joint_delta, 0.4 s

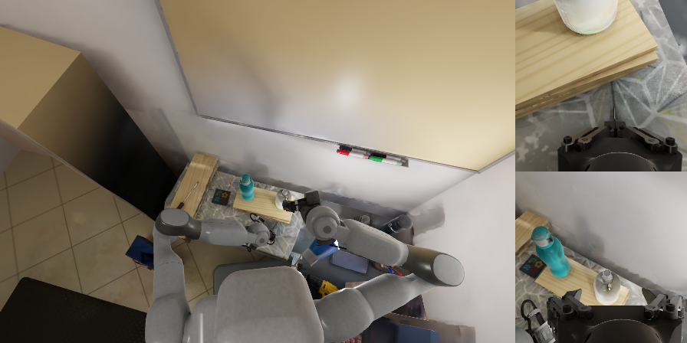R joints 17 14 -35 138 153 -35 79, 417 -204 358, 56 10 -82, 17 -99 0, 89. L joints -11 -79 89 -94 -115 22 -47, 370 -111 9, 27 -26 -93, -69 -72 -1, 1. Camera 79 -35 1342, 43 -3 -90, -10 -100 -2

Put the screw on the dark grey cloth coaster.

L474515491466473515485499
